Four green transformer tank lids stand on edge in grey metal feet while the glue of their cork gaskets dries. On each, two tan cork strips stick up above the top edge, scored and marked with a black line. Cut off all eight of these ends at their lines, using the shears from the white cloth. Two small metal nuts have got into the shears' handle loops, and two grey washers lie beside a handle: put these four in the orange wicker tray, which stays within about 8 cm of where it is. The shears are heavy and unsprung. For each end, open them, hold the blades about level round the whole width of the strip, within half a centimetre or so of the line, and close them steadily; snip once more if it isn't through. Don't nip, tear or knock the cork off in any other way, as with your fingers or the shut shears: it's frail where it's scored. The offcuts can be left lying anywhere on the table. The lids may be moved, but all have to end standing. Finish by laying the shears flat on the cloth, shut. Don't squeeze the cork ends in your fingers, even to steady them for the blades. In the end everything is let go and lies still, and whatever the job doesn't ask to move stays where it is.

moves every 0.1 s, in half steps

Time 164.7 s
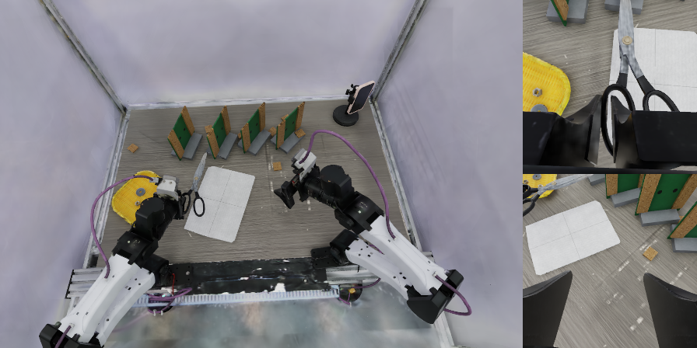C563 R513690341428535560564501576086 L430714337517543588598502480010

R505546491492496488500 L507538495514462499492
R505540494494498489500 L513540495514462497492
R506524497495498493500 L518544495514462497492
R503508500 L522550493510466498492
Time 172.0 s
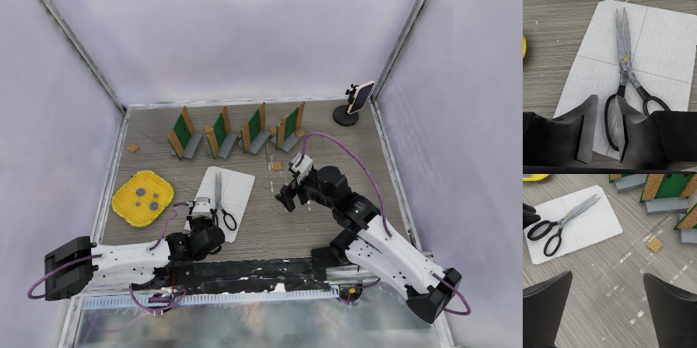C563 R514696339429541557563501578086 L447730330498539592600506500021

L500504497
hold
L504500501
L504500501
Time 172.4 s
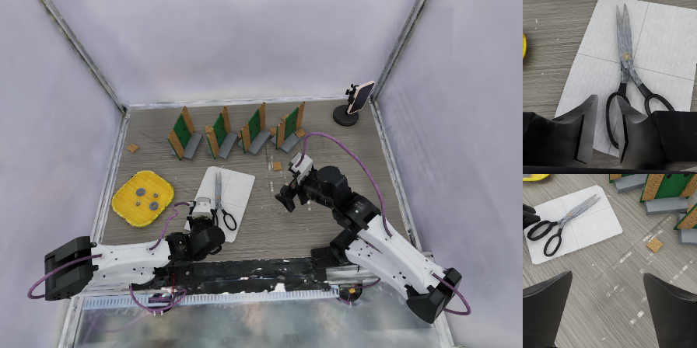C563 R514696339429541557563501578086 L447731329498540592600508499021

hold
hold
hold
hold
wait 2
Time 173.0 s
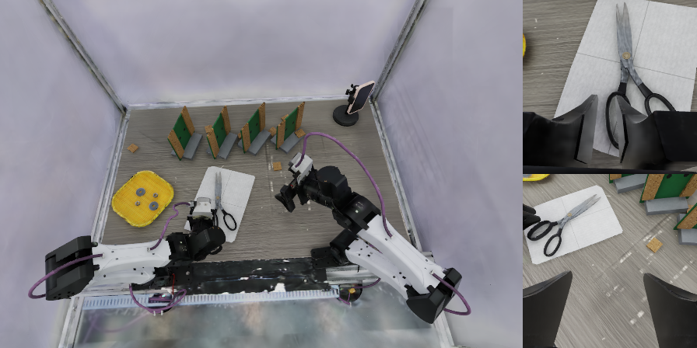C563 R514696339429541557563501578086 L447731329498540592600508499021

L512500511490494493536
L522504523477488490536
L528508531466484487527
L525516532457482487500
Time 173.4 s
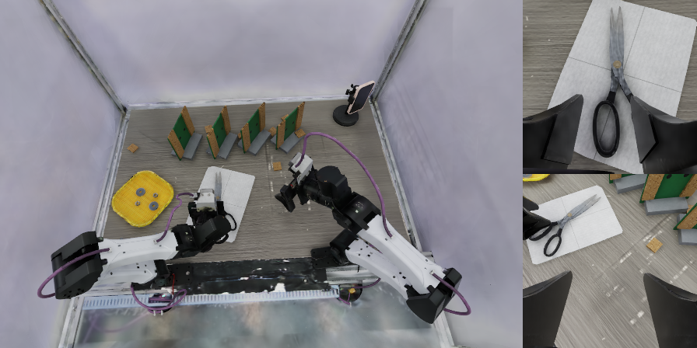C563 R514696339429541557563501578086 L451729334495548588600503505057

L522526520454484488500
L519530515453484489500
L514536505459488492500
L507540498467490494500
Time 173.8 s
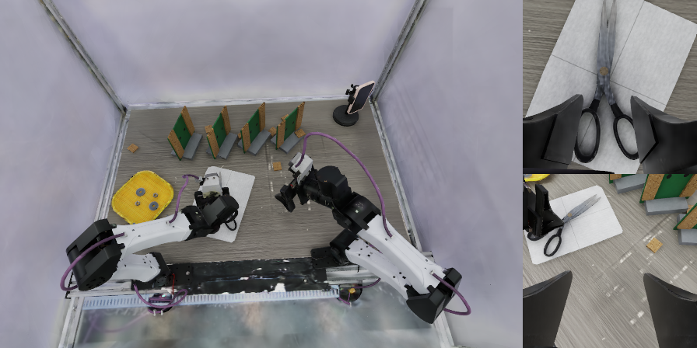C563 R514696339429541557563501578086 L456731339491563577599498513057

L498544490476494497500
L494540486484496499500
L493532490490496499500
L493528493494498500500
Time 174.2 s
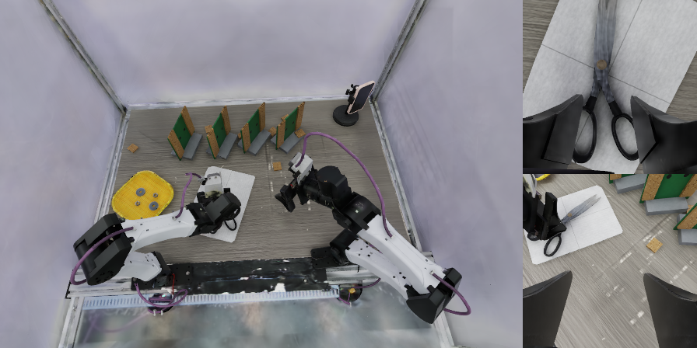C563 R514696339429541557563501578086 L456736339491569572599498514057

L491530495
L488532495
L486534492
L483530489496496502468
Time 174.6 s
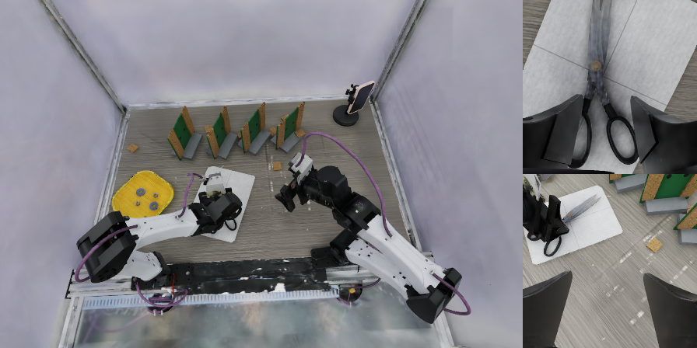C563 R514696339429541557563501578086 L458737339492569572599497514053

L480528489494496503468
L480524489494496503476
L480522489
L478522488
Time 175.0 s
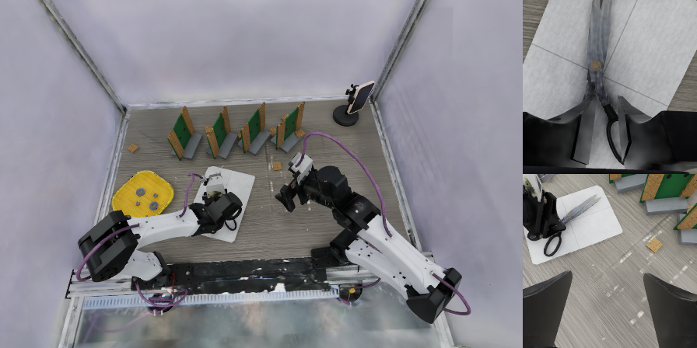C563 R514696339429541557563501578086 L458738339492569572599497514025

L480520489
L481518488
L487512491
L493508493
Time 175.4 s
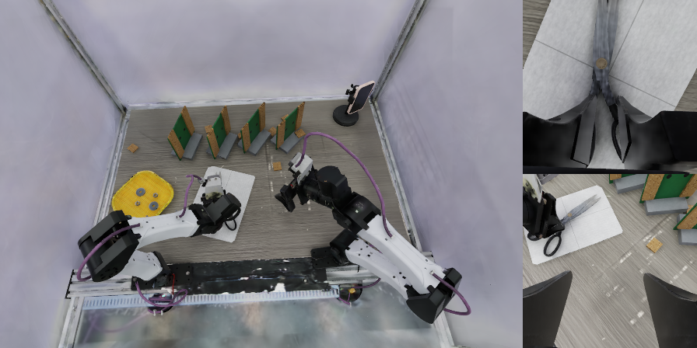C563 R514696339429541557563501578086 L456740339491569571599497515025

L493508493
L493508493
L493508493
L493506493
